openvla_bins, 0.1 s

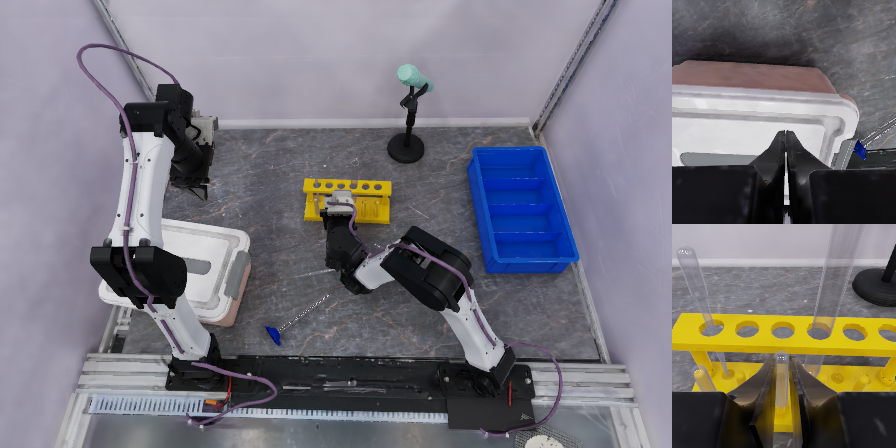R 10 -65 1029, 2 -89 45, 100 0 -5, 10. L -286 -67 881, 6 27 96, 99 7 -8, 0. Camera 967, -4 -50 -87

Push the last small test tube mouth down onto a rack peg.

128 129 130 128 128 128 0 128 128 128 128 128 128 0
